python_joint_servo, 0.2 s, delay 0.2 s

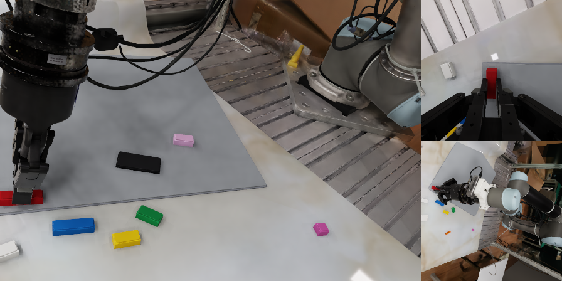R joints -16 -66 93 -126 -83 9, 689 -50 22, 20 7 -98, -39 -91 -14, 15. Camera 833 290 427, -65 -45 -61, -70 67 25
arm.servo_j([-0.288, -1.151, 1.622, -2.207, -1.452, 0.159])
arm.gripper.move(0.015)

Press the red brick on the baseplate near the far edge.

arm.servo_j([-0.245, -1.118, 1.560, -2.140, -1.528, 0.191])
arm.gripper.move(0.000)
